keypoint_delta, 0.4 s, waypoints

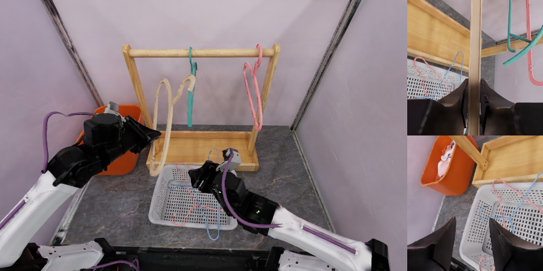R -29 557 347, -45 22 87, 75 62 23, 45. L -167 448 426, 32 35 88, 65 -75 6, 13. Camera 849, -1 73 68, 100 2 0

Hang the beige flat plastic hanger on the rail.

R453461460538459524536448521 L514473506467503510489485508
